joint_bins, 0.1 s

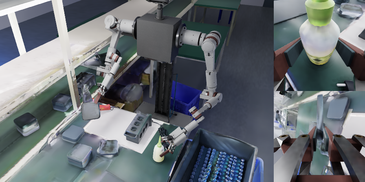R joints 123 -89 -118 -113 -13 99 100, 537 -187 243, 77 -11 -63, -64 -27 -72, 12. L joints -86 -78 99 -107 -42 54 37, 585 285 64, 61 -55 -57, -67 -74 1, 61. Camera 1499 621 1166, -73 -39 -56, -47 88 0

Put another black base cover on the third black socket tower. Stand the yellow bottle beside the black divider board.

127 129 126 125 130 128 125 0 128 128 128 129 128 128 128 147
